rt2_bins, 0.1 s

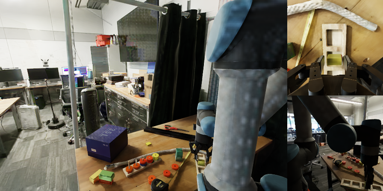R 302 -225 43, 0 0 -100, -86 -51 0, 42. Camera 54 429 552, 70 -67 -25, -70 -71 -2

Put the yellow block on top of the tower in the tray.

0 132 130 136 128 128 129 125
